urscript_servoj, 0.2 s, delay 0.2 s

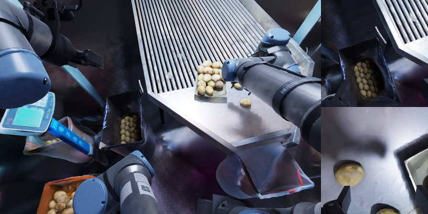R joints -80 -108 -106 -57 90 211, 571 -289 100, 0 0 -100, 38 92 0, 81. L joints -45 -53 -111 -85 70 41, 370 306 418, 46 -2 -89, -1 -100 2, 87. Camera 67 -1 755, 47 14 -87, 16 -98 -7
servoj([-1.4043, -1.8785, -1.8482, -0.9916, 1.5730, 3.6865]) # right
rq_move(18) # right
servoj([-0.7859, -0.9332, -1.9453, -1.4897, 1.2270, 0.7086]) # left
rq_move(1) # left

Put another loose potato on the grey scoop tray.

servoj([-1.5090, -1.8649, -1.8800, -0.9734, 1.5724, 3.4649]) # right
rq_move(20) # right
rq_move(0) # left
